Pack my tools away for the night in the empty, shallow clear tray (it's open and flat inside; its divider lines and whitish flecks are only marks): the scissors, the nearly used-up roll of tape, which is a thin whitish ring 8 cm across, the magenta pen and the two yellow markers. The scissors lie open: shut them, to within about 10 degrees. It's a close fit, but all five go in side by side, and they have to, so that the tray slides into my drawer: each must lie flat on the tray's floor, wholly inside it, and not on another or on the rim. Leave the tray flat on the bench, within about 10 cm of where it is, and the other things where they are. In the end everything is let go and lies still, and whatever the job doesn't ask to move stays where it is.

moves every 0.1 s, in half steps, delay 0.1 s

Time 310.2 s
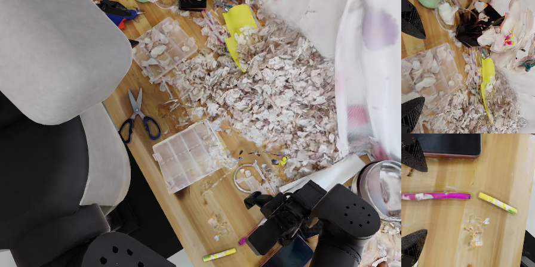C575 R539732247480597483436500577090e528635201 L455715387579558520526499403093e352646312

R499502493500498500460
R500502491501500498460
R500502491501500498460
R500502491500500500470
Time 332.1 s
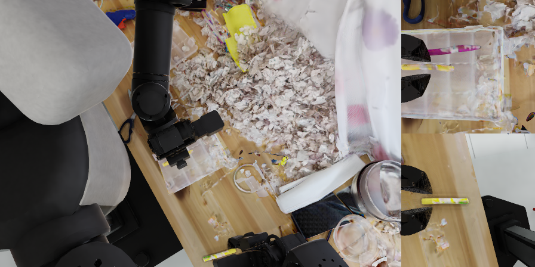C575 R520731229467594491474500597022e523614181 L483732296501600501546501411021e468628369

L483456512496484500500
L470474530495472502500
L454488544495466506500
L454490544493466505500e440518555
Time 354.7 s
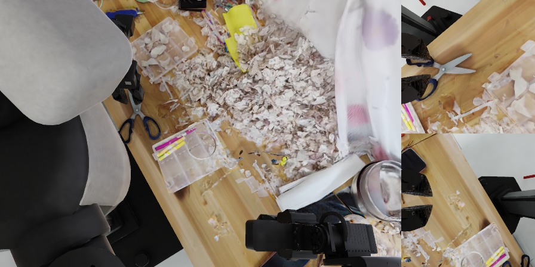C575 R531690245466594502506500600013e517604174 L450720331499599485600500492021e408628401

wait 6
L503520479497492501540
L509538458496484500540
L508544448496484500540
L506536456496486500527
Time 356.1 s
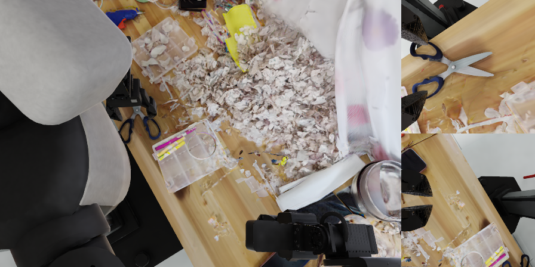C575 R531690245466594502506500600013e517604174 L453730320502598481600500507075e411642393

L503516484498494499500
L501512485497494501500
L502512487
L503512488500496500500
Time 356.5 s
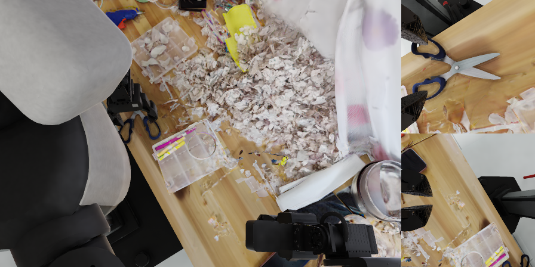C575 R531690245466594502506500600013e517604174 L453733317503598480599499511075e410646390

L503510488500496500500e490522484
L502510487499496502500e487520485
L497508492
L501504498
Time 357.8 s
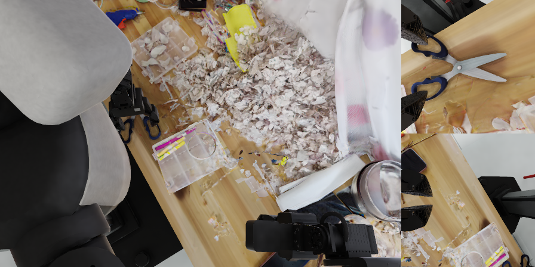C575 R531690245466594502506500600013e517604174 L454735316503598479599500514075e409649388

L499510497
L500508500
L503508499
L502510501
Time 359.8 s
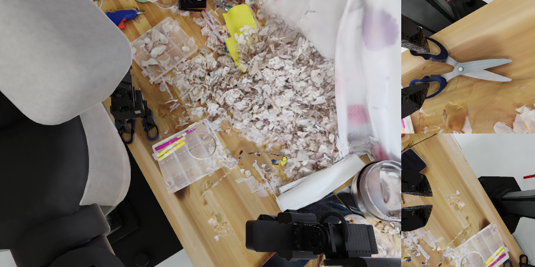C575 R531690245466594502506500600013e517604174 L454736314503598479599500515043e408651386

L501496494500500500484
L502496492498502499484e493508492
L500498496500500500484e487506494
L496502498500500500484
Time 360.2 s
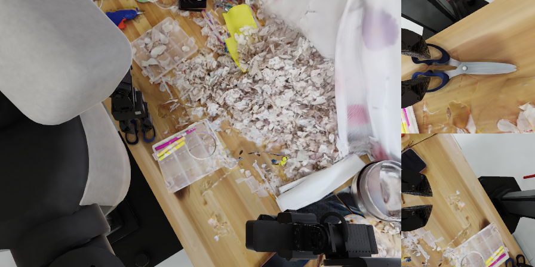C575 R531690245466594502506500600013e517604174 L454735314504598479599500515026e408652386

L498502499500500500484
L497502501500500500492
L497502501500500500492
L497502501500500500492
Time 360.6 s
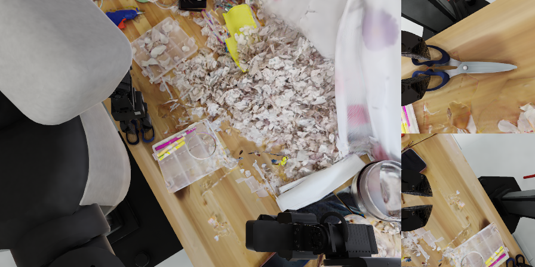C575 R531690245466594502506500600013e517604174 L454735313504598479599499514026e408652386

L497480501
L497458501
L511446487500512500490
L519450478500524500490e549494504
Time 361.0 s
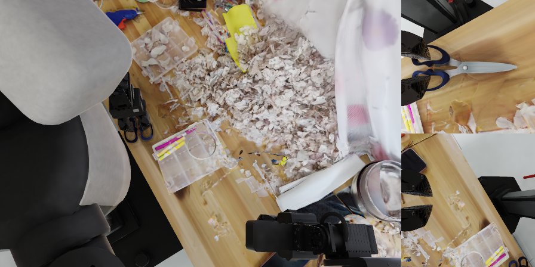C575 R531690245466594502506500600013e517604174 L454729314502598480599501512026e410651386

L520470483499518497490e529498501
L504492493498506499490
hold
hold
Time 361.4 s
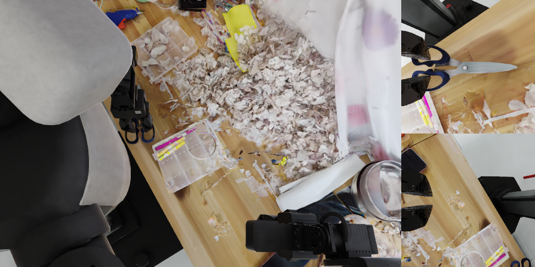C575 R531690245466594502506500600013e517604174 L456725312501598479600500505026e415651387

hold
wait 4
L512492488500516500490
L522484477500532500490
L532488476501540498490
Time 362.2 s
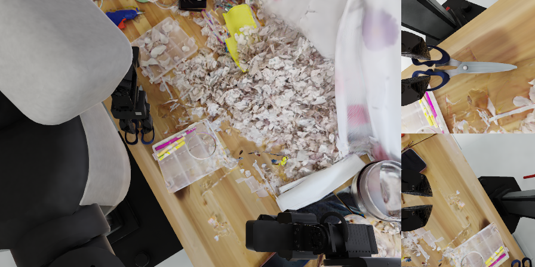C575 R531690245466594502506500600013e517604174 L458723308498598478599500490026e420649387

L528494478503540499490
L528498478503538499490
L529498476501538498490
L528500478501538498490e567474495
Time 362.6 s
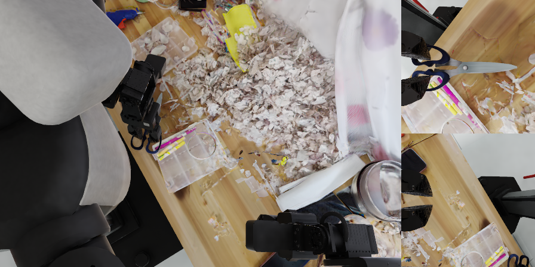C575 R531690245466594502506500600013e517604174 L463722303493598480594499465026e431647386

L530502479502538501490e573468491
L534502481503540499490
L532504480503538499490
L528504478503538499490
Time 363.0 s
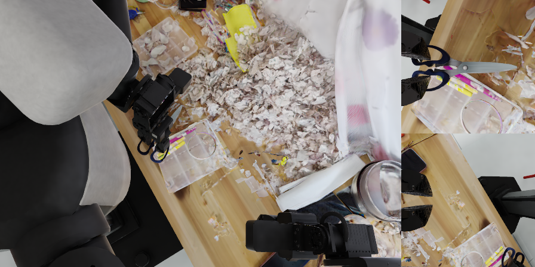C575 R531690245466594502506500600013e517604174 L468722298487598482580500440026e443642384

L529506476501538498490e568468475
L531506477501538498490e567466473
L533508483503538499490
L530510479503538499490
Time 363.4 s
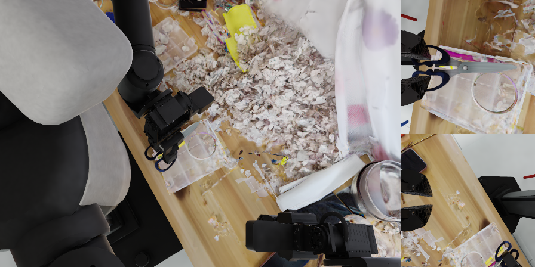C575 R531690245466594502506500600013e517604174 L474723292483598487557499418026e456637378

L530510479503538499490
L528510480503536499490
L526512484503530499490
L520510487502524501490
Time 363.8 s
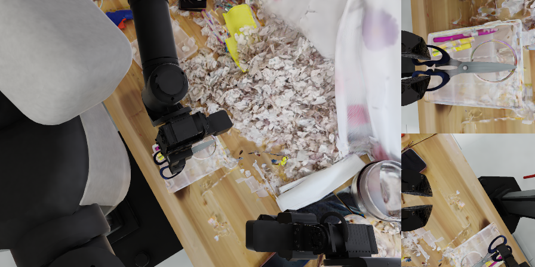C575 R531690245466594502506500600013e517604174 L478724288481598491538499407026e463634372

L515510492502518501490
L514512494503514499490
L512512495503512499490e505512480
L510510494500512500490e502514483
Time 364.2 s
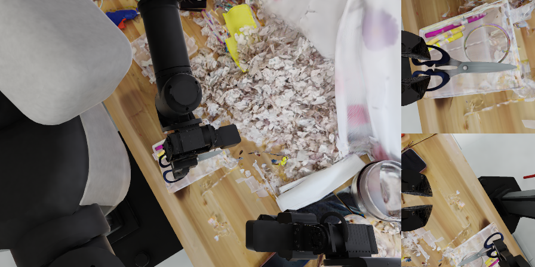C575 R531690245466594502506500600013e517604174 L481726287480598494526500404026e467634367

L509510491499510502490
L511510492500510500490
L507506495501506498490
L503504499
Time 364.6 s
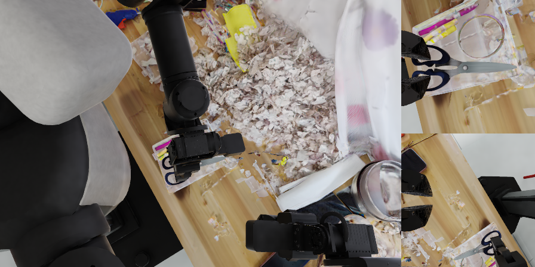C575 R531690245466594502506500600013e517604174 L482727285480598495520499402026e468635364

L501504503
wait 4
L500506500
L498510499
L496510498
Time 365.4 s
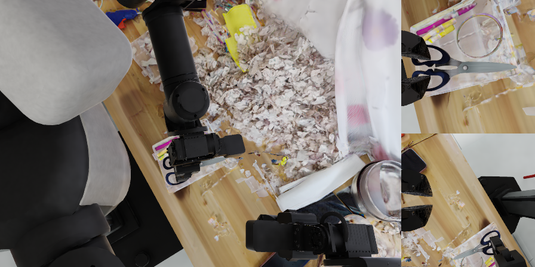C575 R531690245466594502506500600013e517604174 L482728285480598496520500402026e468635363

L496512498
L498514499
L496510498
L496510498e491518496
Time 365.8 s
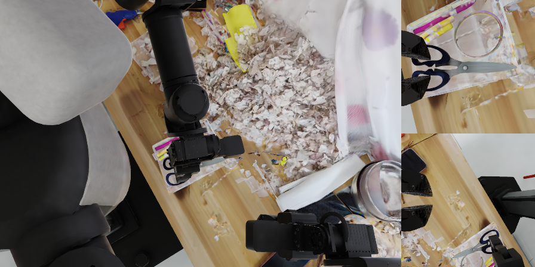C575 R531690245466594502506500600013e517604174 L482730285480598496520500402026e468637363

L498512499e491520496
L498508499
L500508500
L501510498
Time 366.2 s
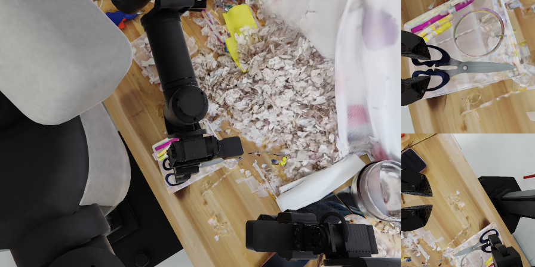C575 R531690245466594502506500600013e517604174 L482732285480598496520500402026e467639362

L498508499
L498510499
L498514499
L498510499
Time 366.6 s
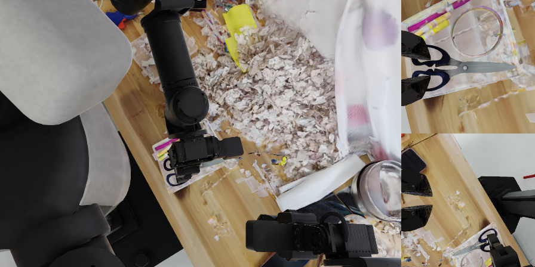C575 R531690245466594502506500600013e517604174 L482734285480598496520500402026e467639362

L496504498
L496502498
L496502498
L500500500
hold
L500498500
L500496500
hold
L500496500500500500523
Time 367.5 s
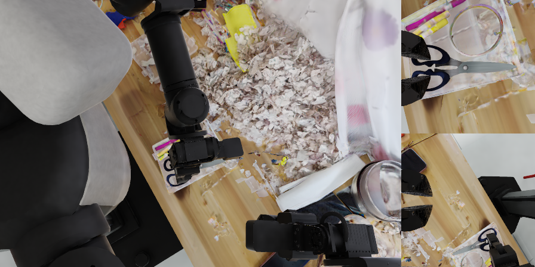C575 R531690245466594502506500600013e517604174 L482734285480598496520500402026e467639362

L500496500500500500523
L500470500500500500519
L502446501500500500508
L491434536
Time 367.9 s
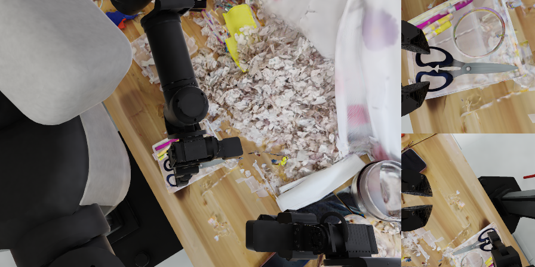C575 R531690245466594502506500600013e517604174 L481728286480598496519500402048e465636367

L476434571
L469436592
L468434589
L466436588e455424583
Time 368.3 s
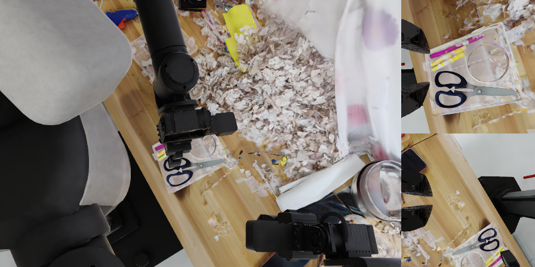C575 R531690245466594502506500600013e517604174 L475717301480598496520500402048e459628379

L468436589e451414578
L467436595
L466436592
L480462555
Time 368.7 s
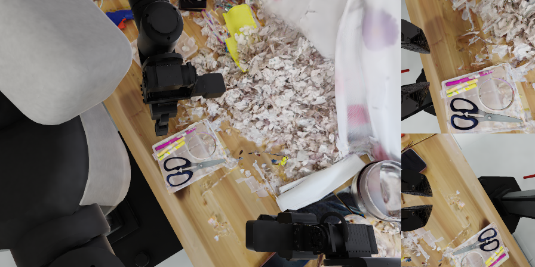C575 R531690245466594502506500600013e517604174 L468704318480598496519500402048e450617392

L496488518e488476512
Le504488500
hold
hold
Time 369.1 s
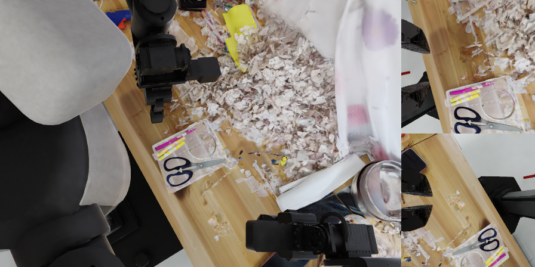C575 R531690245466594502506500600013e517604174 L468703321480598496520500402048e445612396

hold
hold
hold
hold
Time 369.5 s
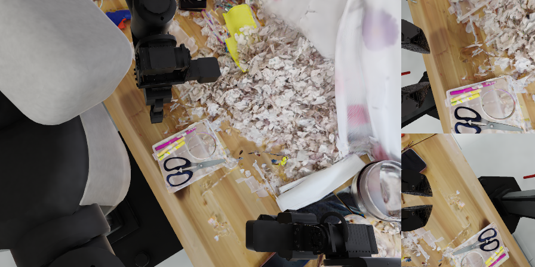C575 R531690245466594502506500600013e517604174 L468702321480598496520500402048e445612396

hold
hold
hold
hold
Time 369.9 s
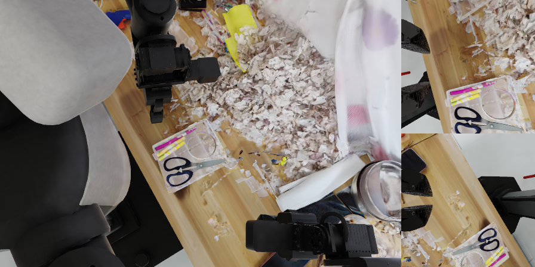C575 R531690245466594502506500600013e517604174 L468702321480598496520500402048e445612396

hold
hold
hold
hold
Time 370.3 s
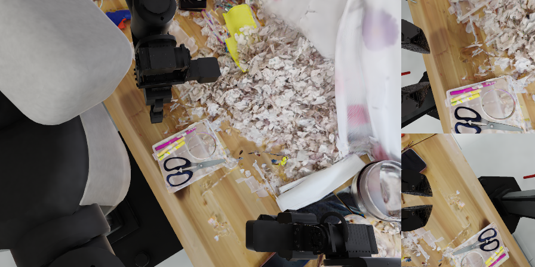C575 R531690245466594502506500600013e517604174 L468702321480598496520500402048e445612396

done
